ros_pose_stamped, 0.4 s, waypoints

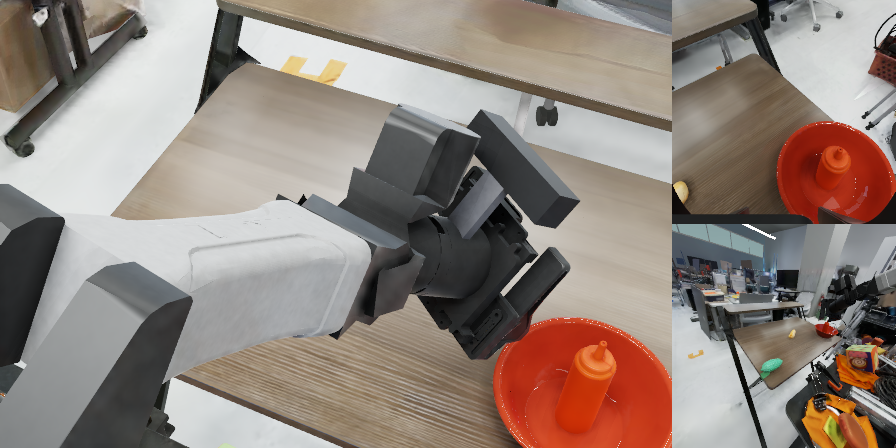R 516 -116 133, 66 -46 -59, -58 -81 -1, 58. Camera 98 -190 698, 58 31 -75, 47 -88 0
pose: {position: {x: 0.5163, y: -0.1159, z: 0.1331}, orientation: {x: 0.848, y: -0.274, z: 0.433, w: 0.134}}
gripper: {position: 0.0581}

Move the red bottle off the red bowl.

pose: {position: {x: 0.4950, y: -0.1583, z: 0.1461}, orientation: {x: 0.853, y: -0.198, z: 0.472, w: 0.101}}
gripper: {position: 0.0624}
